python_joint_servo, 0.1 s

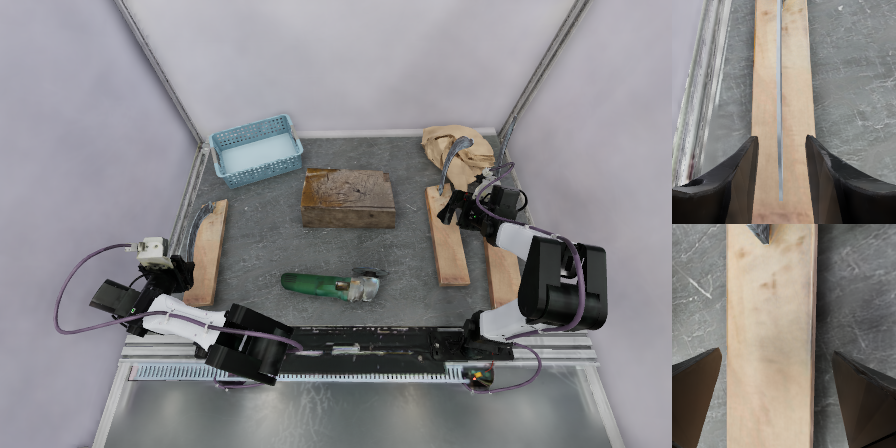R joints -12 88 38 8 -19 6, 365 -316 54, 74 20 -64, -2 -95 -31, 86. L joints 73 45 25 -32 59 48, 181 436 129, 92 5 -40, 5 -100 0, 35. Camera -113 13 855, 49 3 -87, 1 -100 -3
right.servo_j([-0.214, 1.542, 0.657, 0.134, -0.337, 0.099])
right.gripper.move(0.086)
left.servo_j([1.280, 0.787, 0.443, -0.565, 1.035, 0.843])
left.gripper.move(0.035)

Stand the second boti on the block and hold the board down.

right.servo_j([-0.180, 1.598, 0.645, 0.186, -0.317, 0.117])
left.gripper.move(0.034)
